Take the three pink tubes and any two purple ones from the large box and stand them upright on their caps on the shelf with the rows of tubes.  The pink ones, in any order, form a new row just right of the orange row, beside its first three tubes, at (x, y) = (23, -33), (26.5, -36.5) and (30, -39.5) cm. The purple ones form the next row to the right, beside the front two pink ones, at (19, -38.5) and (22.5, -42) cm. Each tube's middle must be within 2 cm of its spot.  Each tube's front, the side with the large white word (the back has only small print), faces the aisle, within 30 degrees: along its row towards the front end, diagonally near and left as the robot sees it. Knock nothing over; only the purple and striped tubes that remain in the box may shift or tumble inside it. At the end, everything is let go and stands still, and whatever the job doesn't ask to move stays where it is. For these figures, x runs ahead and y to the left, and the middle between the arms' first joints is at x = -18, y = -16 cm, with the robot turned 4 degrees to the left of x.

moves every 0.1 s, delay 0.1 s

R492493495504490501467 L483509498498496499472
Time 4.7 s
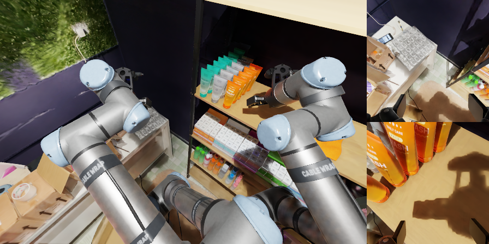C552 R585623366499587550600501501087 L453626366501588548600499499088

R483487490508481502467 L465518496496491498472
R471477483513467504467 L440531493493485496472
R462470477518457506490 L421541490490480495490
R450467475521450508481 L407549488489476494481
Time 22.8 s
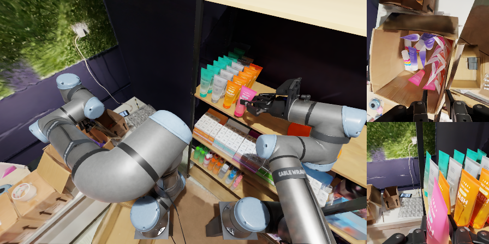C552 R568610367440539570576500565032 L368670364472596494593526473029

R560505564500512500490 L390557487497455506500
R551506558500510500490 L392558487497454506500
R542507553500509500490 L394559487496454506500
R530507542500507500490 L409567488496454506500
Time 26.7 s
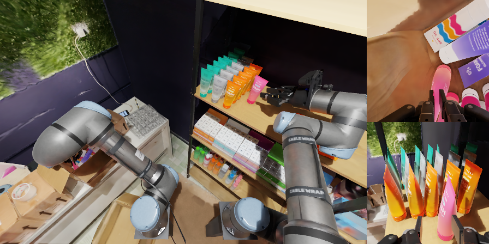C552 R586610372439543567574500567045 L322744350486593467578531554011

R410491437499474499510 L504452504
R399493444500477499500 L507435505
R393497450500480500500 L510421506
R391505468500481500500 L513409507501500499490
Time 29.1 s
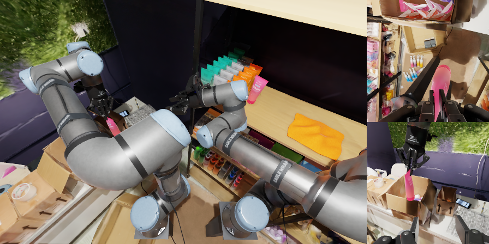C552 R485625371413544521524500597055 L418643368507595470541525588011

L615455518501480499490
L613456518501480499490
L611456518502481499490
L596462515502483500490
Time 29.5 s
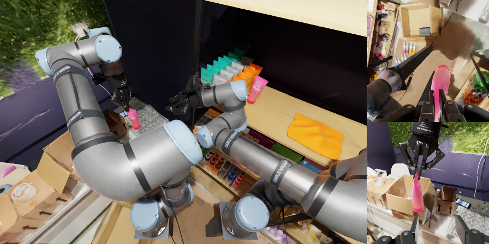C552 R485626371413544521524500597055 L445633373512595472526524594011

L582467512502486500490
L557477508501490500490
L538484505501494500490
L521491503500496500490
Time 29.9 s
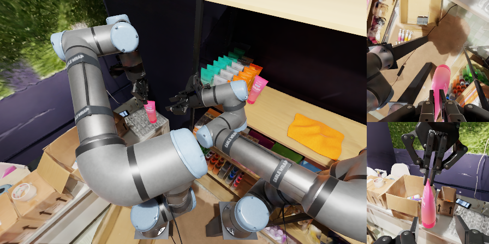C552 R485626371413544521524500597055 L463626375515596475515523596011

L511495502
L505498501
L502499501
hold
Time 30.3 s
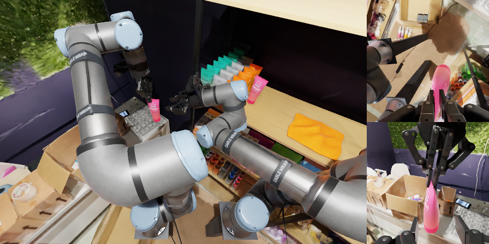C552 R485625371413544521524500597055 L466625375516596475514523596011

hold
hold
hold
R487502501500500500494
R475505502500500501494
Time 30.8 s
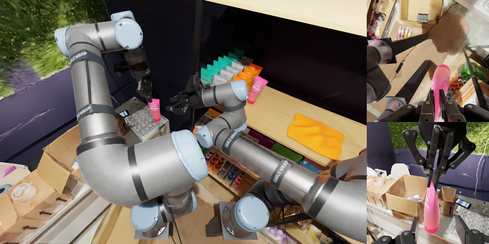C552 R485625371413544521524500597055 L466624376516596475513523596011

R461510505500500501494
R452513507
R452515508
R454516508
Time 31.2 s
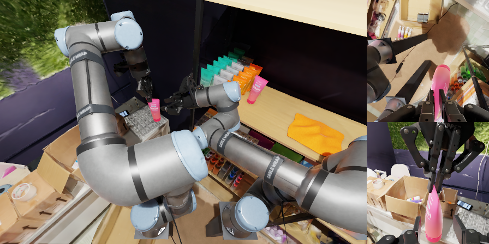C552 R476628373413544521524501597049 L466624376516596475513523596011

R465513506
R474510505
R484506503500500501460
R491503502500500501460
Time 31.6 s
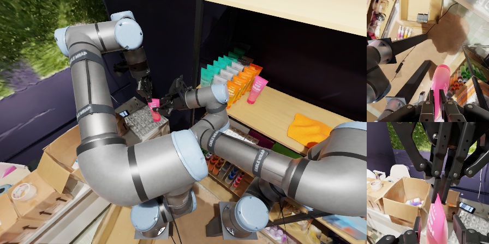C552 R468631374412543521524501597049 L466624376516596475513523596011

R495501501500500500460
R497501501
R498500501500500500464
R498500500499500500471
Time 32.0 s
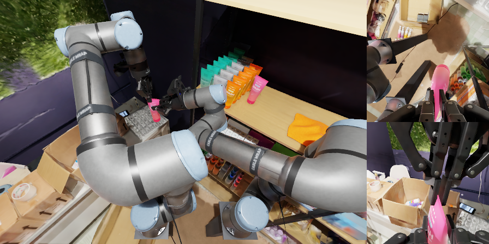C552 R467631374412543521524501597028 L466624376515596475513523596011

R499500500500500500471
R499500500500500500471
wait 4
L502500500500500500515
L502500500500500500515
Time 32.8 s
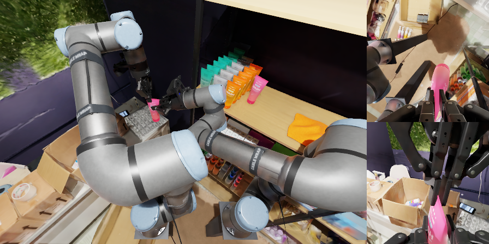C552 R467632375412543521524501597028 L466624376515596475513523596011

L502500500500500500515
L502500500500500500515
L501500499500500500514
hold
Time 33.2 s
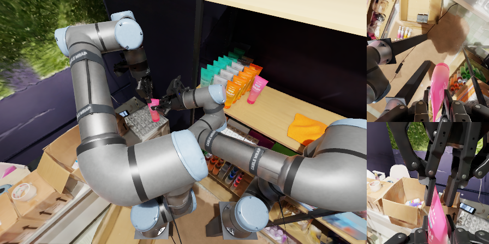C552 R467632374412543521524501597028 L466624376515596475513523596026

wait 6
R513499498 L493494501
R526498497 L486489501
R547494493500501499490 L469494497499502501485
R563492490 L454501493498503502485
R579484484500503499490 L435519485496505503485
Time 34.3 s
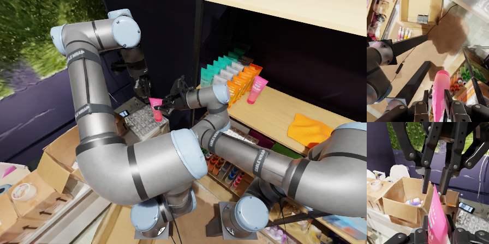C552 R474630374413543522524500597028 L462623375515596475514523596026

R590476478500505499490 L421534479495506504490
R598469473500508499490 L411549474494506505492
R604464469500511499490 L405557470494507506500
R608462467500514500490 L402561468494507506500
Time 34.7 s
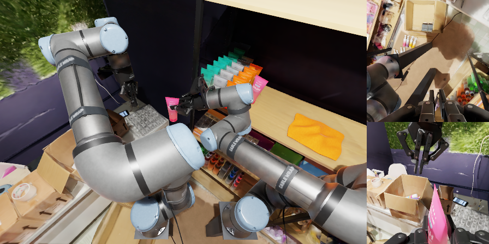C552 R496624368414544526529500596028 L442631371510595471517527595011

R610461466500516500490 L401564467494507506500
R611462467500518500490 L400565466494507506500
R612463467499520500490 L400565466494507506500
R612468473499525500490 L399566466494507507500
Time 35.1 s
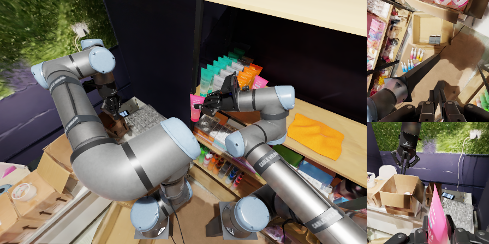C552 R522614361418544537542500591028 L418647363503594466521533592011

R612472479499530500490 L399566466493507507500
R606480495500533500490 L399566466493507507500
R600488509500534500490 L399566466493507507500
R589495527500531500490 L399566466494507507500
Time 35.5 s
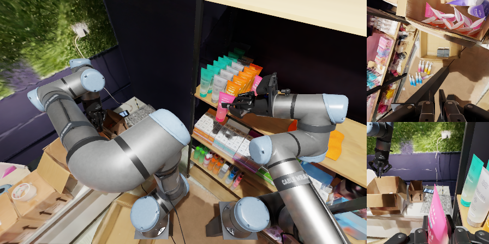C552 R549608357430544556562500578028 L394662356495592461524539589011

R579500542500527500490 L399567466494507506500
R569503552500522500490 L399567466494507506500
R561506558500519500490 L400567466494507507500
R549508555500515500490 L406570468494507507500
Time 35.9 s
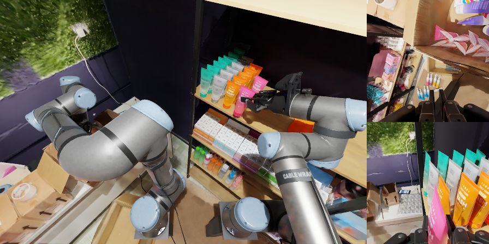C552 R569607369445544571579500561028 L366680347486589457527545585011

R539509550500513500490 L413573470494507507500
R527509538500509500490 L433581474495507506500
R518508528499506500490 L450587479495507506500
R511505517499504500490 L468591480496505505500
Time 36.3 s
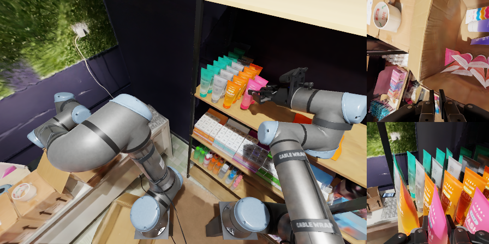C552 R576609378451544575584500555028 L349696342479587455529550582011

R506503510 L480593479497504503500
R503502505 L487589478498503502500
R502501503 L491585477
R501501502 L494572479
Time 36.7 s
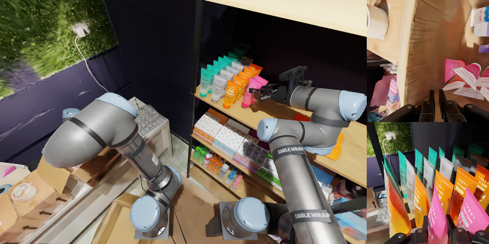C552 R578610380452544576585500553028 L344718337475585453530552580011

L495562482
L497545487
L498532491
L499520494
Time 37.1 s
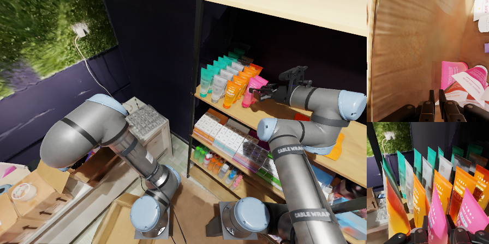C552 R578610381452544576585500553028 L343731333475585453530553579011

L500512497
L500507498
L500504499
L500503499
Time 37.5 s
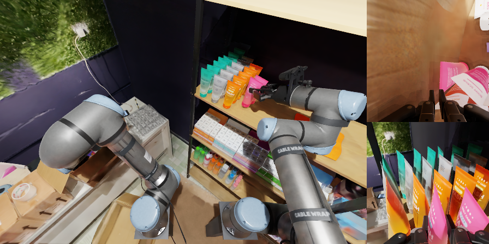C552 R578610381452544576585500553028 L343734332475585453530553579011

L500502499
hold
hold
hold
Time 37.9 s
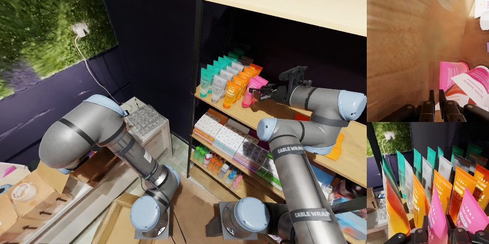C552 R578610381452544576585500553028 L343734332475585453531553579011

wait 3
R500503500 L499503499
R500506500 L499507498
R500508500 L498512497
R500510500 L498517496
R500508499500500500514 L498518497
R500506499500500500513 L498517497
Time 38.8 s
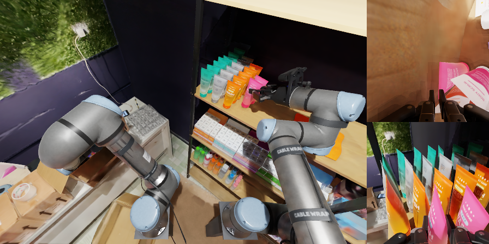C552 R578611381452544576585500553028 L342737331475585453531553579011

R503502496500500500513 L498515498
R505498493500500500513 L498512498
R511491480500499500510 L499509499
R516484469500498500500 L499506499
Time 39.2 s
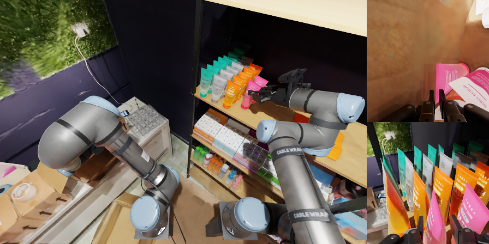C552 R578612380452544576585500553041 L342741331475585453531553579011

R510481454500490500500 L503504509509500497500
R502479442500483500500 L506502518518500493500
R477485437500474500514 L506503518518500493500
R454489435500468501514 L504502514514500495500
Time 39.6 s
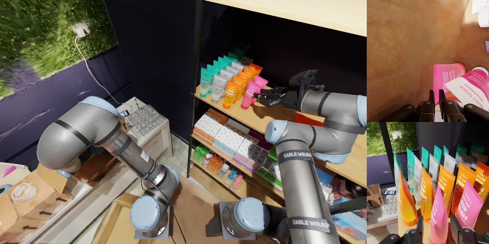C552 R580608368445545571579500561041 L343742333478589460532545583011

R428495442500467501514 L502502509509501497489
R410499449500469501514 L501501505505500499489
R398505465500472501500 L500500503502500500489
R392513478500475500500 L500499502
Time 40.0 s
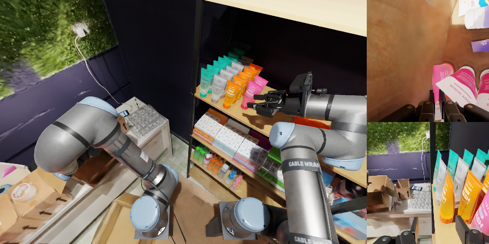C552 R562606355428544554560500580055 L344743335481592467534538586009

R390520498500478500500 L501489500501500500492
R389525513500480500500 L502480499500500500492
R390529525500482500500 L505462497500500500492
R390533532500483500500 L506447496
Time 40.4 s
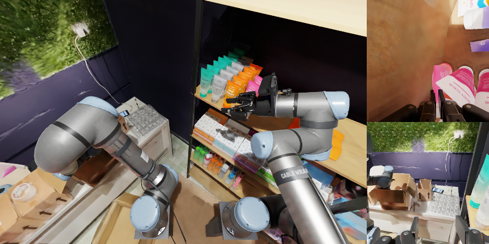C552 R536611356419544539544500590055 L344740335481592467534538586008

R393535532500485500500 L509427494501500500492
R396536531500487500500 L511412492
R400537529499489500500 L513399495502500500492
R403537527499490500500 L514390499503500499492
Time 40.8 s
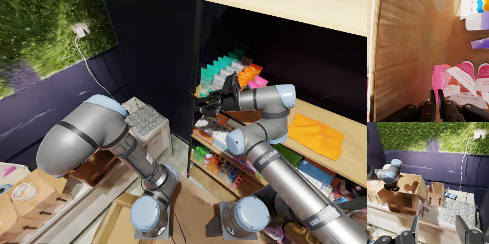C552 R510619364415544529532499595055 L346723334481593467534537586008

R415533523499492500500 L514384513
R425528520500493500500 L514381526503499499493
R445521514500495500500 L517381540502498500493
R463514510500497500500 L520382550502497500493
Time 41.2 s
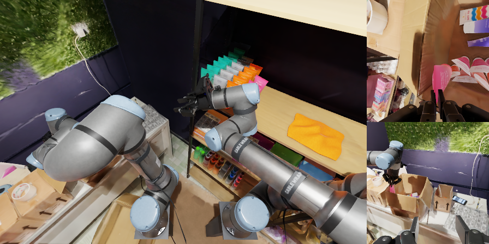C552 R490626370413544523526500597055 L349696337482593469534535587007

R478509506 L537393551502496500493
R488505503 L554403549503496500493
R494503502 L577418543503495499493
R497502501 L596430537503495499493
